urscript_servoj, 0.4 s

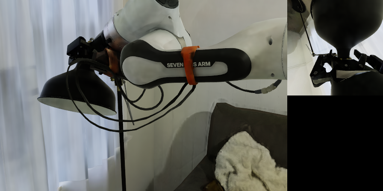R joints -33 18 23 -76 -23 150 46, 812 -218 621, 79 -28 -55, 53 76 38, 88. Camera 254 562 801, 42 -87 -26, -90 -44 0
servoj([-0.5802, 0.3203, 0.4033, -1.3218, -0.3974, 2.6127, 0.7997])
rq_move(0)

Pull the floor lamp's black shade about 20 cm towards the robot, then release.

servoj([-0.5759, 0.3240, 0.3948, -1.3184, -0.3977, 2.6136, 0.7973])
